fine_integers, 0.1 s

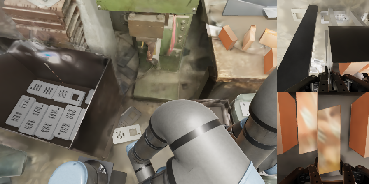R 286 -275 -134, 1 5 -100, 99 16 1, 46. L 94 -191 -98, 11 -64 -76, 99 17 0, 6. Camera 60 57 762, 45 14 -88, 18 -98 -7
28613,-27454,-13401,-20166,-23727,-637,4584,9382,-19117,-9813,16385,19407,-6034,566

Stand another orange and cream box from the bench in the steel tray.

27312,-27673,-13201,-20171,-23700,-586,554,9375,-19117,-9811,16384,19408,-6033,0
